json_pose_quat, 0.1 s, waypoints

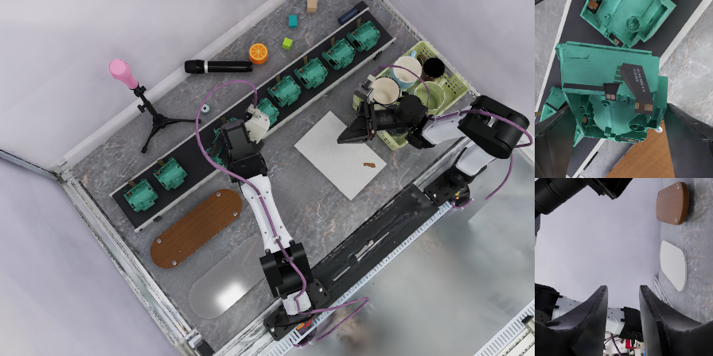R 293 -79 166, 55 84 -3, 0 -3 -100, 26. L 456 189 147, 52 -15 -84, -80 -44 -42, 66. Camera 138 300 1402, 15 -12 -98, -62 -78 0
{"right": {"position": [0.293, -0.079, 0.166], "rotation": [0.668, -0.687, 0.201, -0.203], "gripper": 0.026}, "left": {"position": [0.456, 0.189, 0.147], "rotation": [0.085, -0.803, 0.524, -0.271], "gripper": 0.066}}

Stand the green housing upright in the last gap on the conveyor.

{"right": {"rotation": [0.670, -0.686, 0.201, -0.201]}, "left": {"position": [0.459, 0.198, 0.146], "rotation": [0.082, -0.777, 0.594, -0.189], "gripper": 0.045}}
